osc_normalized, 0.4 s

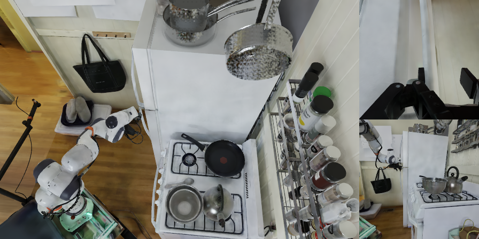R 652 81 181, 64 27 -72, -36 93 2, 50. Camera 163 -715 1517, 41 34 -85, 65 -76 0

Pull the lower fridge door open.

[0.032, 0.084, -0.072, -0.004, 0.004, -0.013, -0.14]
